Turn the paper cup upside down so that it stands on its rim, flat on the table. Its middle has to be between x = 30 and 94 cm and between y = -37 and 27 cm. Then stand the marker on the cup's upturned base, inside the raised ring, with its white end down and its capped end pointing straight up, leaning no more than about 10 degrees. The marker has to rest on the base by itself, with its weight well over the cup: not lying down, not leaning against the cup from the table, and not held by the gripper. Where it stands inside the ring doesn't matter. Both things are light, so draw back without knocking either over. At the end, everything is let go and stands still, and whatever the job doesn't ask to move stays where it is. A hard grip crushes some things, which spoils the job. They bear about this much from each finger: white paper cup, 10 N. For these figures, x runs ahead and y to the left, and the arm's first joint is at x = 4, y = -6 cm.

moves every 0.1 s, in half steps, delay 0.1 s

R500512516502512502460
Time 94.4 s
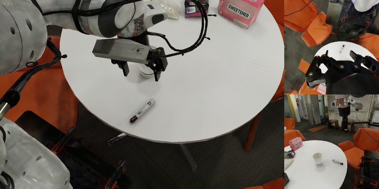C560 R500710385517596478409523534088e422608308

R503522530505526507460
R505544563509552509460
R512560594513570509460
R520574615513586507465
R524584625513592506475
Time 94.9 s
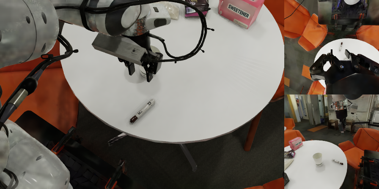C560 R499716392508598480419518556050e427607315

R526588630513596506485
R524588631514598504494
R524584631514600502500
R524582631514600500500
R522582631514598498500
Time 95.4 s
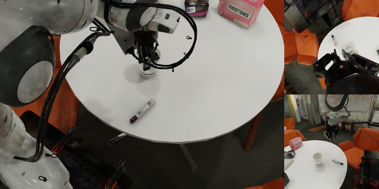C560 R501732413497599488465510593030e442609335

R522582629515598496500
R518582629513598495500
R516584629513596493500
R513576620509588495500
R514570608505578494500
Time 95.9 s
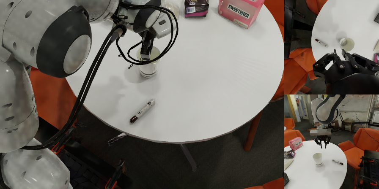C560 R504747435498600498524502597030e453615351

R517554584500560496500
R519538564500546496500
R519520542500528496500
R517508526500516496500
R512498515500510498500
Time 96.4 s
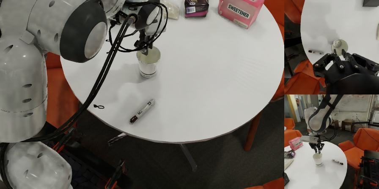C560 R505757446499600499553501585030e457623362

R511496509500506498500
R507494507
R505496507
R503498506
R502500504
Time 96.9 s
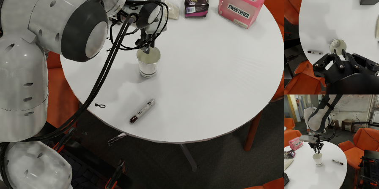C560 R506756448500600500556500583030e457623363

hold
hold
hold
hold
hold
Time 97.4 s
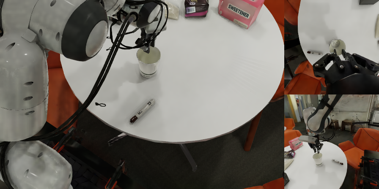C560 R506756448500600500556500583030e457624364

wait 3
R500524502
R500548504
R502572504
R505588509
R518572502510500505500
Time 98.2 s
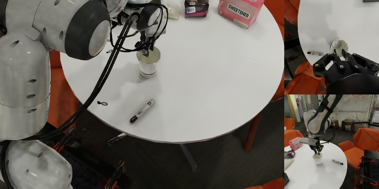C560 R505762447499600498556502583030e459626365

R533548496515500512500
R544520489522500521500
R550500483525500527500
R550494483529498529500
R544494483529498531500
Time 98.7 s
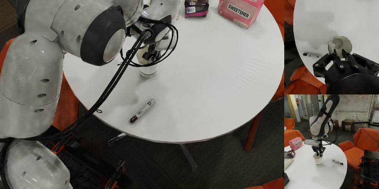C560 R511770444489599505557502582030e467630366

R536500484529498533500
R532504485528498535500
R532508487528496535500
R533512490528498535500
R535518492530498536500
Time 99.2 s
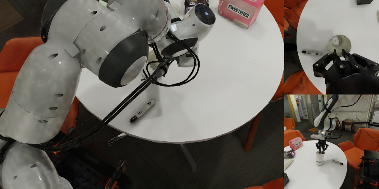C560 R519770438469593518557503582030e478633358

R535522494531498534500
R535528496531500534500
R535530496531500534500
R534532500529500531500
R534532504529500529500
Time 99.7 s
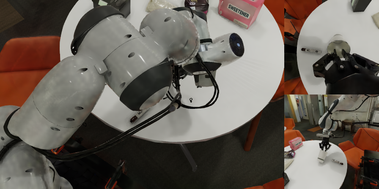C560 R525775433451582530556504583030e490642353

R529532507527502525500
R527530511527502525500
R525524509524502521500
R529516507522502517500
R547498495515504508500
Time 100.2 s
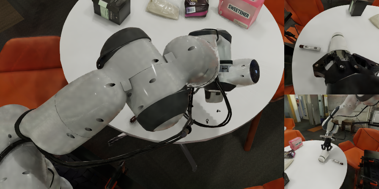C560 R529782430439570537555504583030e500654349

R562480485510504499500
R558454484500502484500
R546436483489500473500
R519416490475498455500
R500400496462500442500
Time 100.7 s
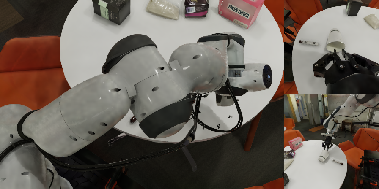C560 R538779428442572539556501583030e500654348

R473402503453500430500
R455408503450502426500
R441432504450502422500
R436456501452502422500
R433482503456502425500
